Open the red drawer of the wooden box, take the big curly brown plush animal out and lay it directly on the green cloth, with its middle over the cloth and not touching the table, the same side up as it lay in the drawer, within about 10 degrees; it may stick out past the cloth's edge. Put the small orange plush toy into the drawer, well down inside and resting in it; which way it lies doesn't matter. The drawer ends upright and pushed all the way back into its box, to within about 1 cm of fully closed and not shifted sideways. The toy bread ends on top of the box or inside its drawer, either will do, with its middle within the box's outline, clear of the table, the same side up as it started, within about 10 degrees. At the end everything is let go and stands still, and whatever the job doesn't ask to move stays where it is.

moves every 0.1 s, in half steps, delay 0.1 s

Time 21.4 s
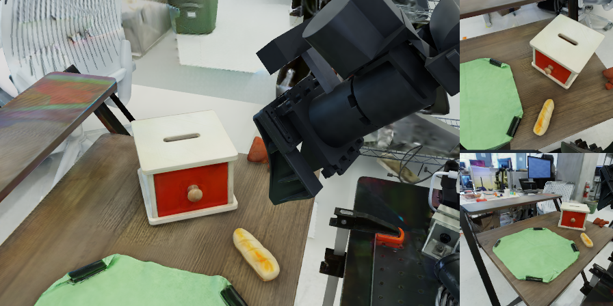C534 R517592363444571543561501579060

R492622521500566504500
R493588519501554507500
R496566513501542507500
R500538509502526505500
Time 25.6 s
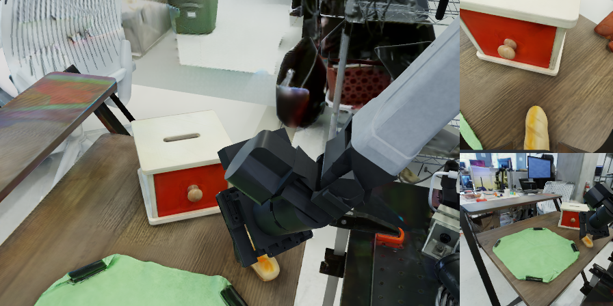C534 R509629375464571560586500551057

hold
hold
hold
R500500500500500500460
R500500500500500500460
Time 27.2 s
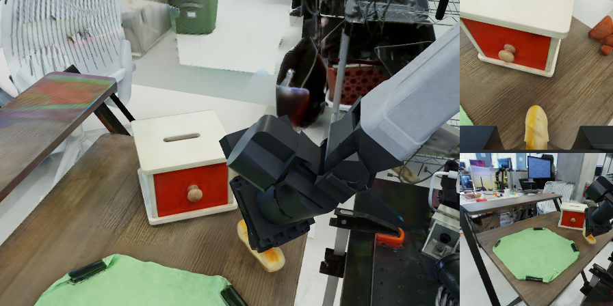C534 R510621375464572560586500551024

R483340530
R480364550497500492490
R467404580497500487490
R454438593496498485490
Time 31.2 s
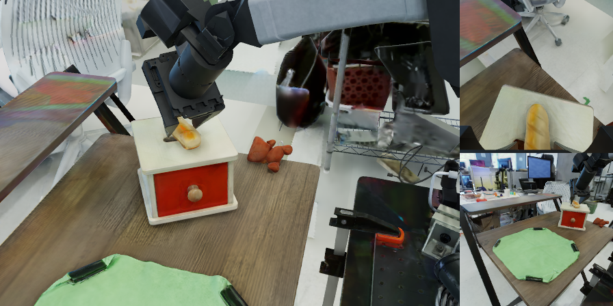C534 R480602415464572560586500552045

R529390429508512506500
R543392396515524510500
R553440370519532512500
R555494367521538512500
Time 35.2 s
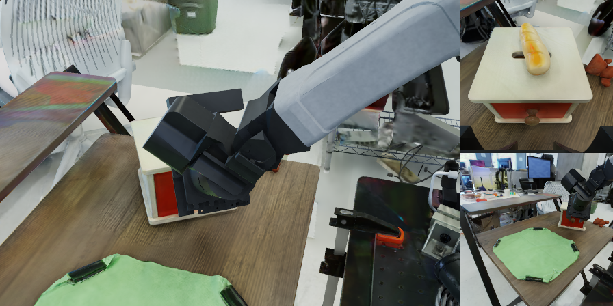C534 R490616388477558578596501528045

R472528533497494496500
R471522530498494499500
R477522520
R483524512
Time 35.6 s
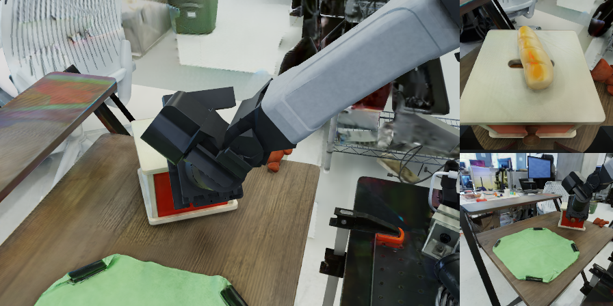C534 R488618393477558578596501528045

R487524504498496495500
R488524501498496495500
R488522501497496496500
R494522499497496496500
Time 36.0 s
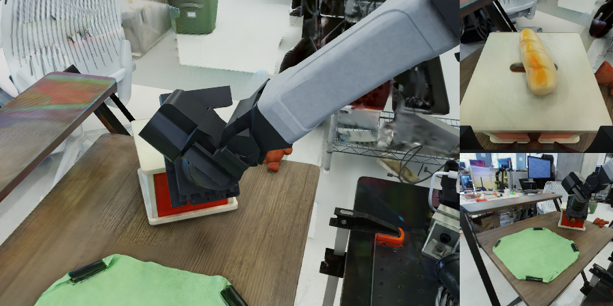C534 R487619394476558578596501529045

R498514499
R497504501
R496498503
R496498503
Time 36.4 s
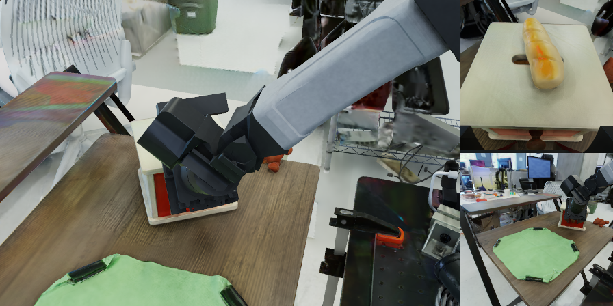C534 R487621394476559577595499530045

R498498504
hold
hold
hold
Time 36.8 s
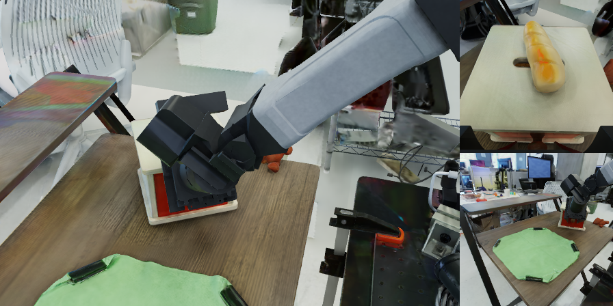C534 R486621394476559577595500530045

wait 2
R501500498499502497460
R501500498501502498460
R503500499499500497470
R505500498498500499481
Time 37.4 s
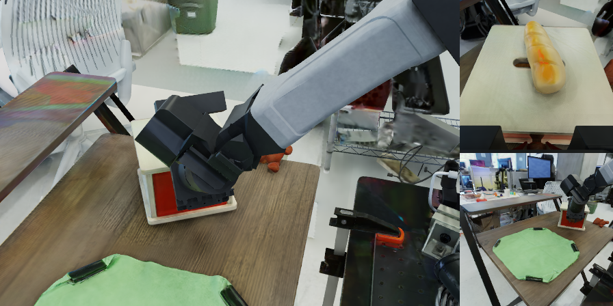C534 R486621394476559577595500530020

R505500498500500500481
R505500498500500500481
R509498482
R514494467498500499490
R525492445
R531490424496500498490
R535490408
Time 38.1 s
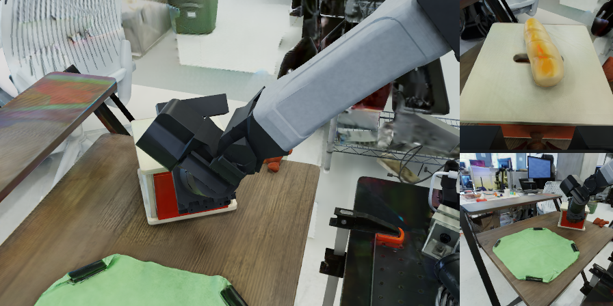C534 R487621391476559577595500530020

R536490406
R538488410
R537488413
R533490429
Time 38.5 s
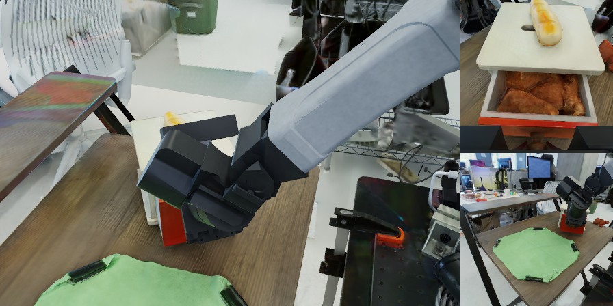C534 R491621377476560576595499532020

R529492447504504504490
R523496467510506507490
R517498479515506510490
R512500486517504511490
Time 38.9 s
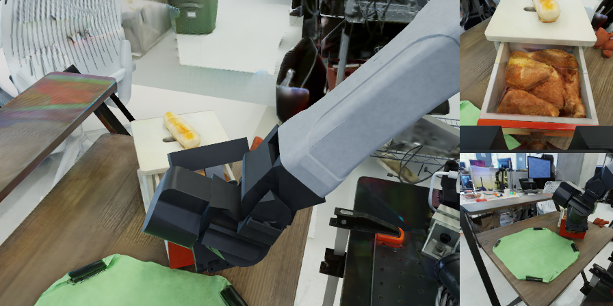C534 R494623368476559577595498532020

R509502491521504512490
R504496500517504511490
R503494504513504509490
R501492507511504505490
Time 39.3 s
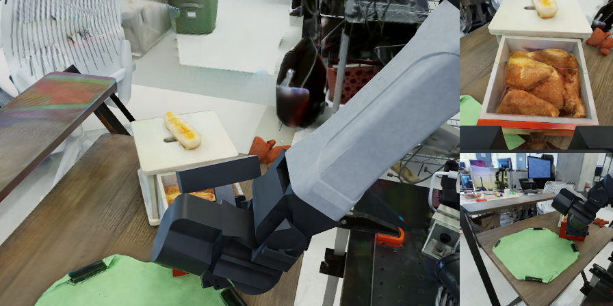C534 R495624365474554580595499532020

R501492507509504504490
R501492507509504504490
R501492507509504504490
R501492507509504504490
R501492507507504504490
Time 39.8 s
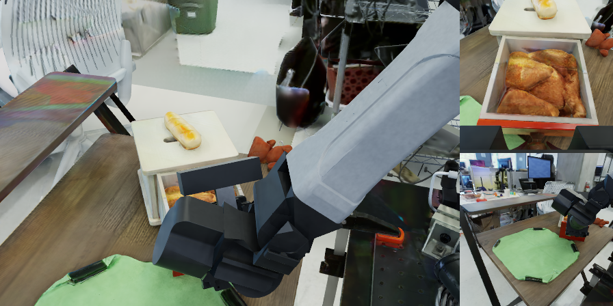C534 R495624365473553581595499532020

R501492507505504503490
R499492506
R500494504
R500494504
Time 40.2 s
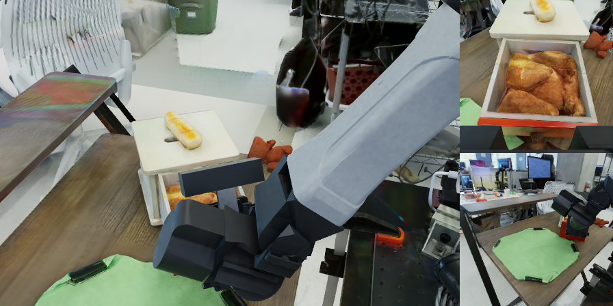C534 R496624366474551582595499531020

R499496502
R499496502
hold
hold
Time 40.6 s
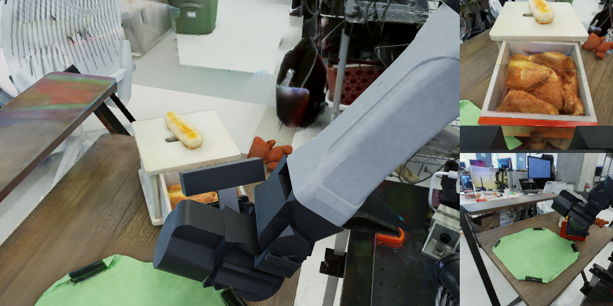C534 R496624366474550583595500530020

R498498499500500500514
R498498499500500500513
R498498499500500500512
R496504494494496499500
R494508490491496500500
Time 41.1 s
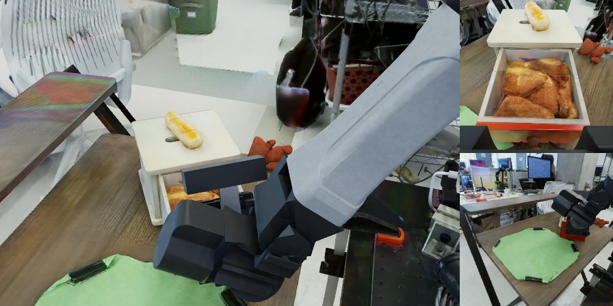C534 R496622367476547585596499528031

R495508488491496500500
R495508488491494500500
R496506491492496498500
R501492485494496499500
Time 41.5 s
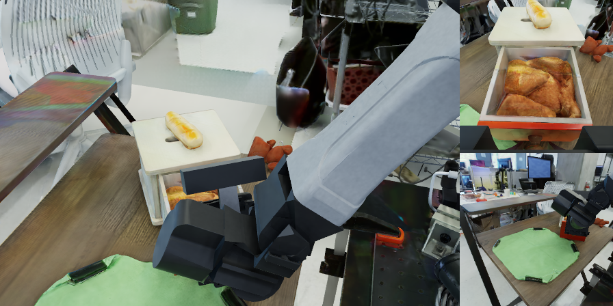C534 R496623367475549584596500529030

R504474478
R527444473
R540412469496500498500
R555388496486498497500
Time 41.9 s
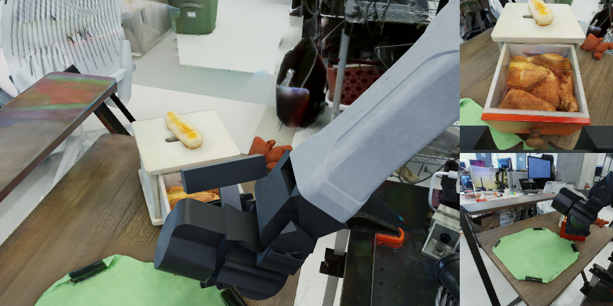C534 R497620364474551582595499530030

R567386527474498489500
R546426579461494480500
R523470616451490469500
R488516610453484468500
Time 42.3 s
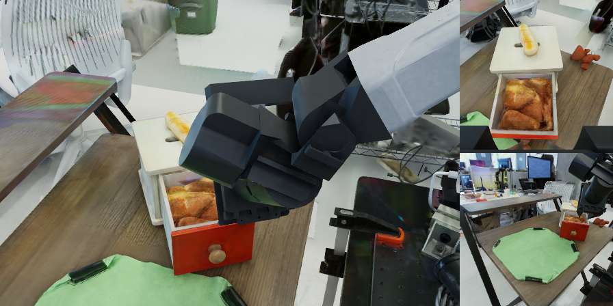C534 R502601371474561575596506528031

R466544581459478471500
R464560531469476473500
R472560502478476476500
R493540492487484482500
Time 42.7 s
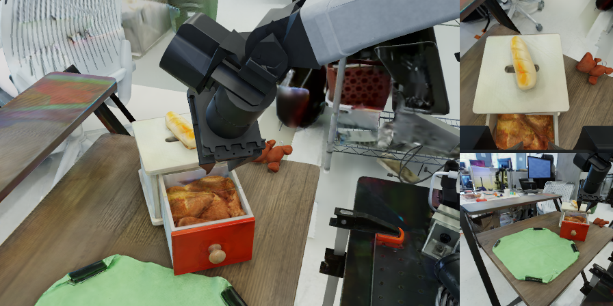C534 R495603388477575562595505530031

R505524494493490487500
R509516496496494489500
R510514498498496490500
R509514500500498491500
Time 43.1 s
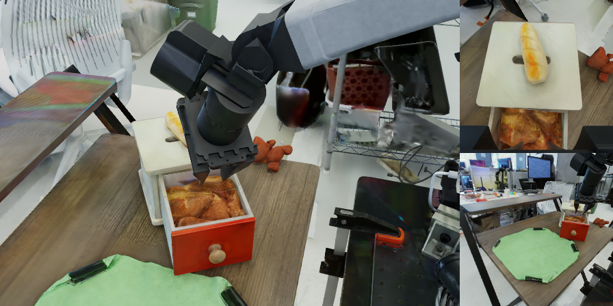C534 R494605386476578558594503535031

R509514500500498491500
R508514502500498491500
R508510502501498494500
R504504502
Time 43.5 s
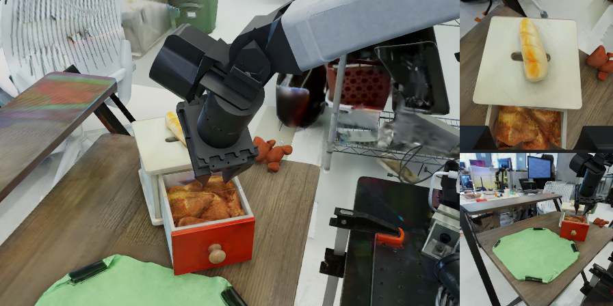C534 R495606386478579557593500536031

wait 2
R501506503
R501512503
R501514503
R501520503
R504526502
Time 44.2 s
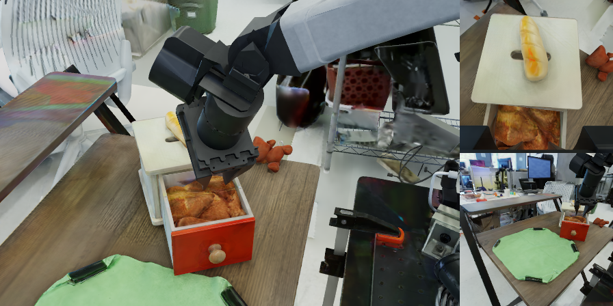C534 R495607386478579557593500537031

R504526502
R501528503
R498528504
R498526504
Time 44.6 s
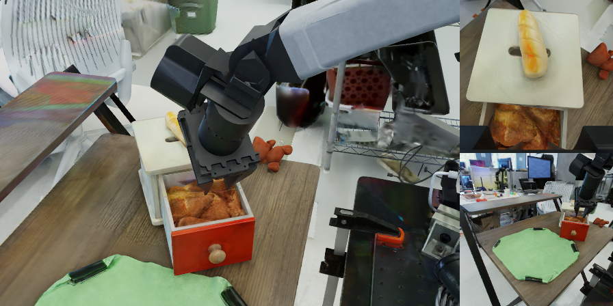C534 R495609386478580557593499537031

R500526504
R500526504
R500526504
R500528504
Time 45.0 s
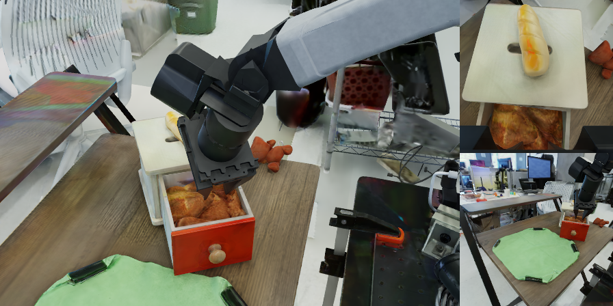C534 R495612386478579557593499537031

R500528504
R500526504
R499526506
R499526506
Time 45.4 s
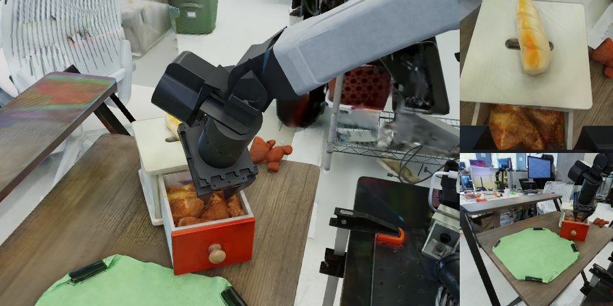C534 R495614386478580557593499537031

R500526504
R500528504
R501528503
R501528503
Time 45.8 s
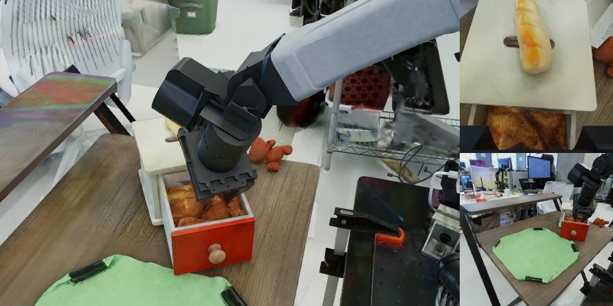C534 R495616387478579557593499537031

R503524504
R503520504
R504520502
R500500500
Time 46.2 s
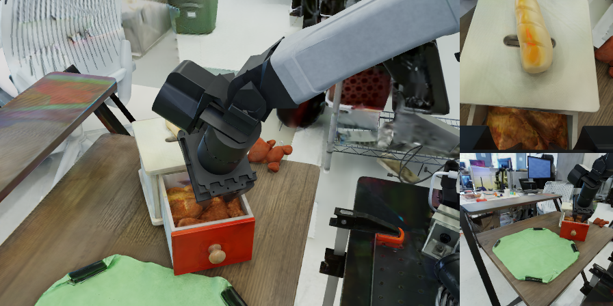C534 R494617387478579557593500537031

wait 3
R500500500500500500470
R500500500500500500469
R500500500500500500482
R500500500500500500487
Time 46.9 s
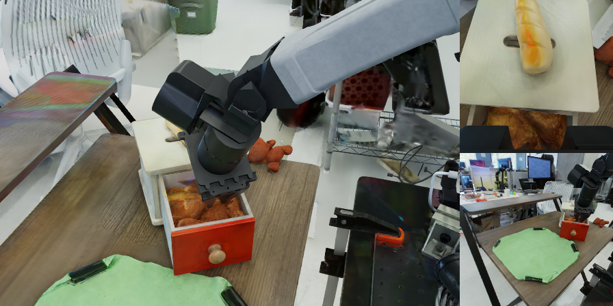C534 R494617387478579557593500537014

R500500500500500500487
R500500500500500500487
R501486498
R502472496
R503456495
R503444495
R501422494
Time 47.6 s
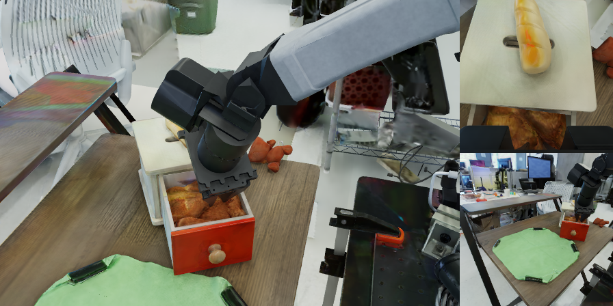C534 R495616387479580557593498537014

R502402492
R504384491
R505370489503500508490
R505376489503500508490
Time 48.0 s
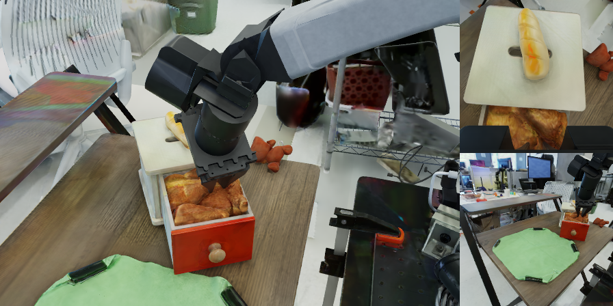C534 R495610387481581556593497537014

R504386491503502508490
R505414494503502508490
R505440494503502508490
R505456494503502508490
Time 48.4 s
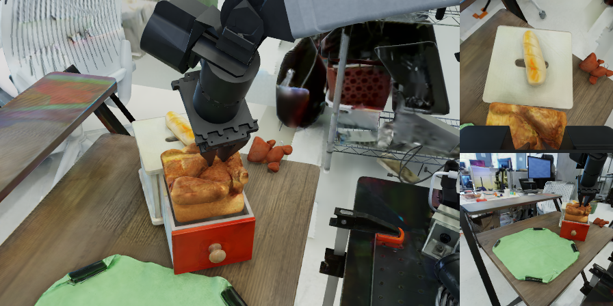C534 R495597386480581556593497537013

R502460496503502508490
R500458496504502509490
R499458497504502509490
R497460496504502509490
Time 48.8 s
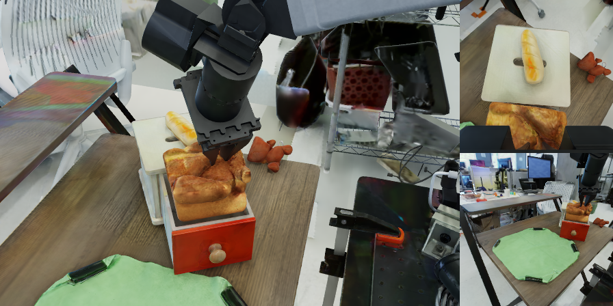C534 R496597386481581555593496537013

R496470498503500508490
R496484500
hold
R497506501
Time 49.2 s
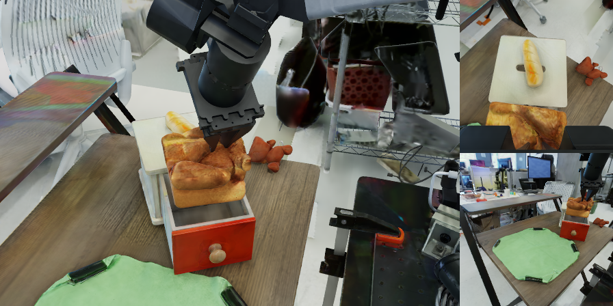C534 R496591385478579557593500537013

R497508501
R497506501
R497506501
R497506501
R497506501
R497506501
R497506501
R497506501
R497506501
R498506499
R500506500
R500506500
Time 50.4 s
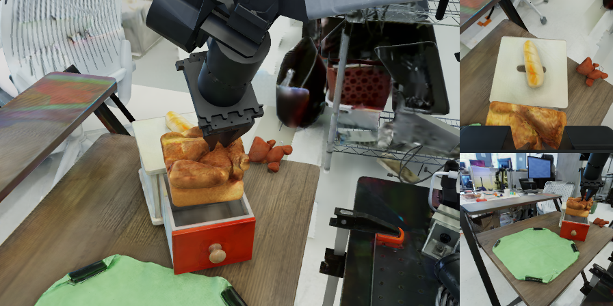C534 R495591385477579557593500537012

R500506500
R501508498
R501506498
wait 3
R493492487
R484482479499496497490
R461470449497488496490
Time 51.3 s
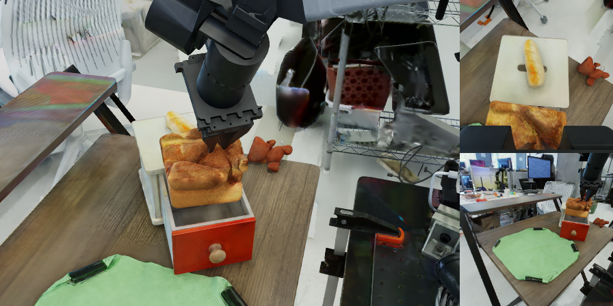C534 R495592385478579557593500537012

R444462423496482496490
R435472401492476494490
R437490393489474490490
R445514395487474485490
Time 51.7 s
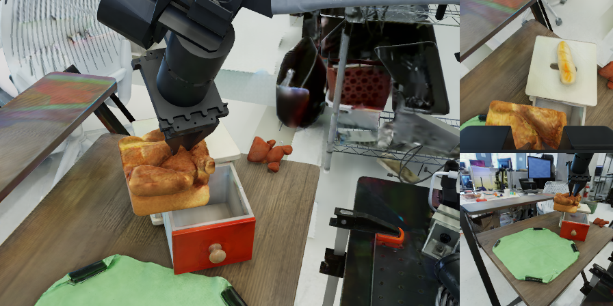C534 R482586374470579553588502547012

R450528399488476483490
R456546404488476483490
R461558409489476486490
R472580426493482487490
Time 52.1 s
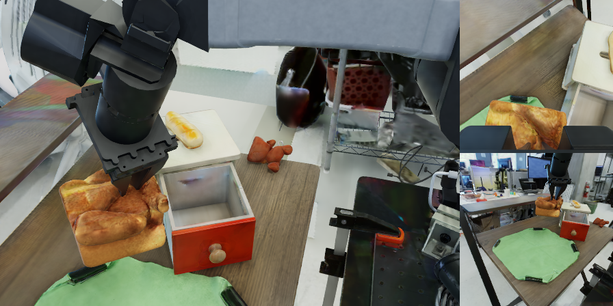C534 R469591358465583544581502559012

R479598443495486488490
R483600462496490494490
R479600474499494497490
R481584484
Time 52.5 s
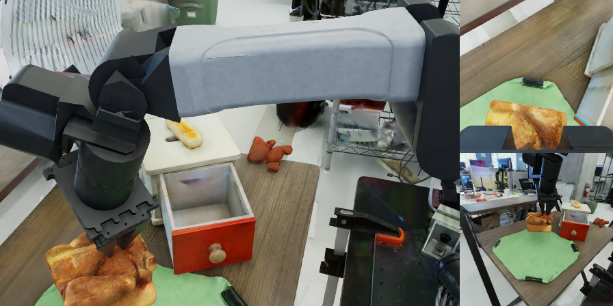C534 R467606349468586539576498565012

R480566490
R484546492499498506490
R487534494499498506490
R489518495499498506490
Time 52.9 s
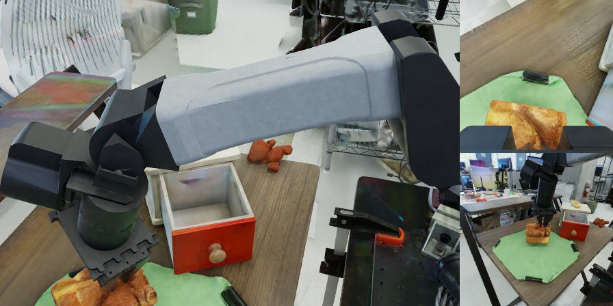C534 R465617348469587539576498565011

R493510496
R496504496
R500502496
R503502495
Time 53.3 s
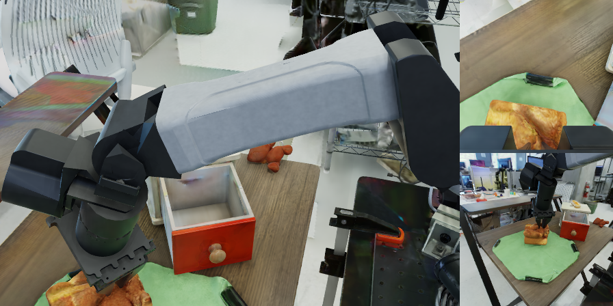C534 R464619348466586539576500566011

R504504496
R504500496
R504502496
R504500496
R504500496
R504500496
R504500497
